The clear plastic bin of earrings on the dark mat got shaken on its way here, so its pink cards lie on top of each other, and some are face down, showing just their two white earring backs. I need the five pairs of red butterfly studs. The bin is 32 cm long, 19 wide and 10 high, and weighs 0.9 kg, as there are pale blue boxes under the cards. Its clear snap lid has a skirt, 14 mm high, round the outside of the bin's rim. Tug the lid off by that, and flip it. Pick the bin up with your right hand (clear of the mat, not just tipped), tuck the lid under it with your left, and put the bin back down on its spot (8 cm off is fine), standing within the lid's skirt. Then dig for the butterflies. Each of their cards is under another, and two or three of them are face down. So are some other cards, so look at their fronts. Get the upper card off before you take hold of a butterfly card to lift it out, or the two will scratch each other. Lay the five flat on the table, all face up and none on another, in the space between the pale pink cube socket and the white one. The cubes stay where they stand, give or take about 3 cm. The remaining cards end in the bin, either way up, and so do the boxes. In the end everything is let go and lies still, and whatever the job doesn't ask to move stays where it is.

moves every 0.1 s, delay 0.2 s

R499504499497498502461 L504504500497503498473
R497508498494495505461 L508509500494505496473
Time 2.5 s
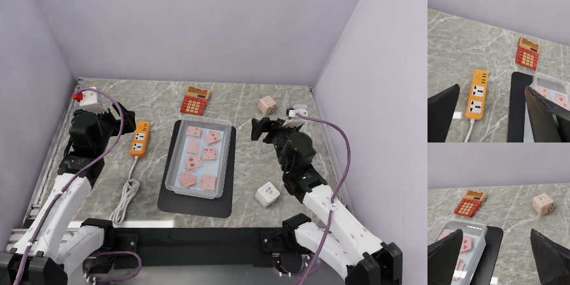C557 R553663383484501599597517516083 L436666384504520598595470503084

R493519494485488512472 L519521499485514491481
R488528491478482518500 L529530499478521485500
R481537486469474525500 L540537498470529479500
R473542481464468531500 L550539495466535474500
R467544478460463535500 L557541492463539470500
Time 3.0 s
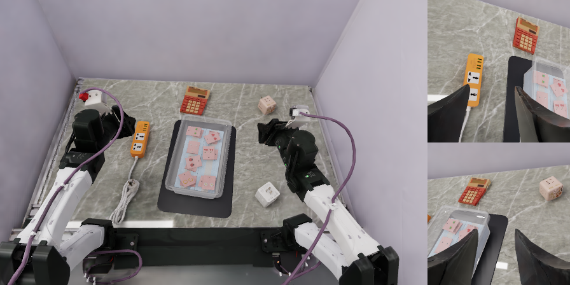C557 R554670382476513596594528519045 L439675384515536592593464499057

R462541475459461538500 L560542488461540468500
R461537472460460539500 L560539485462540468500
R461531471462460540500 L559534484463539468500
R465524472465461539500 L554524484471534472500
R469521475467463539500 L551516484477528475500
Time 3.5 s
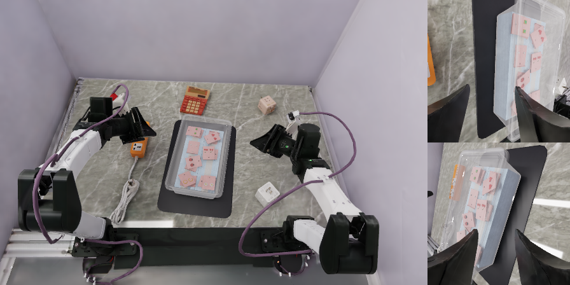C557 R549694377438541567566573517045 L456698385560562550575434492057

R471512482475468534500 L543503483487520481500
R472507488482474530500 L534494487493513485500
R474498494492481522500 L521487493498508489500
R474493498499486516500 L514486498500505492500
R481488502504491510500 L509488500500503493500
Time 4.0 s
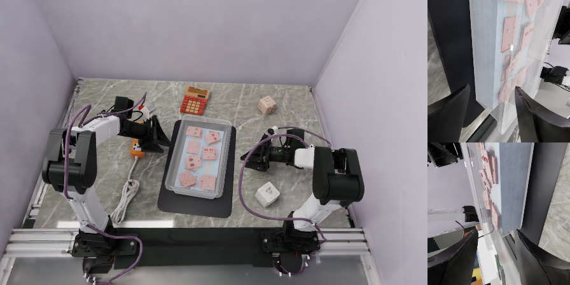C557 R539711369408531523529595491045 L471709380580558516559419496057

R487487503505494507500 L508488501500503494500
R492489501504496505500 L507488501501503494500
R494492499502496505500 L507489501501503494500
R495494496501496504500 L506490501500502494500
R495495495500495504500 L505493501500502496500
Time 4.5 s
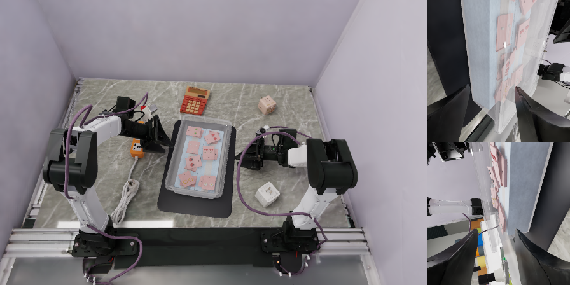C557 R535710370404523518522597494045 L472708380582556515557418495057

R495496494499495503500 L503496500
R496497494499496503500 L501498500
R498498497499497502500
R499498499
hold
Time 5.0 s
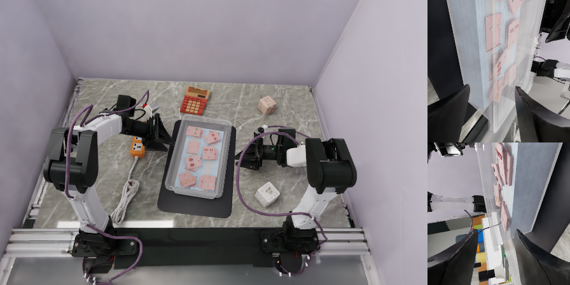C557 R533709369403520515520598495045 L474706380585552513553415493057

hold
hold
hold
R500499502
R500499502
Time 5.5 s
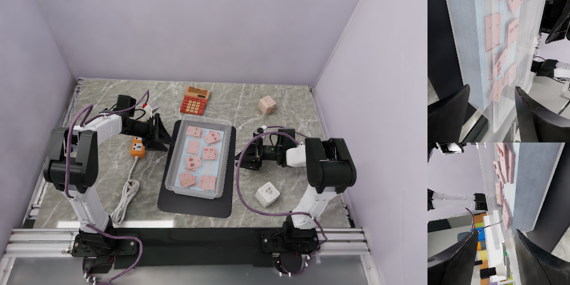C557 R533709369403519514519598494045 L474706380585552513553415493057

R500499502
hold
hold
hold
R499501502501501500495 L503502500
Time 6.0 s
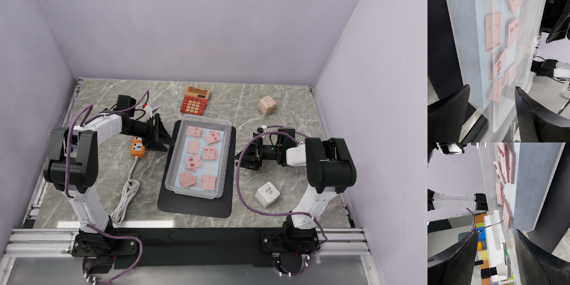C557 R533708369403519514519598493045 L474706380585552513553415494057

R497501502501501500495 L507503500
R492503504 L514506500
R488505506 L520508500
R487507506 L520509500
R489507507 L518511499
